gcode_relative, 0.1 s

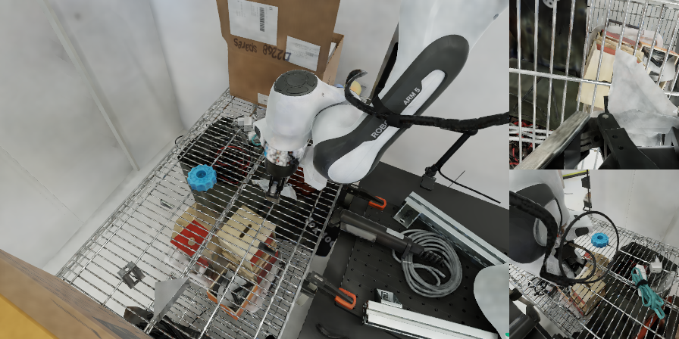R 523 -10 69, 3 -1 -100, -22 98 -1, 36. Camera 366 364 693, 31 -52 -79, -86 -51 0

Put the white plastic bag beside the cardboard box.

G91 G1 X-0.4 Y0.2 Z-0.1 A0.0 B0.0 C0.0 S0.0
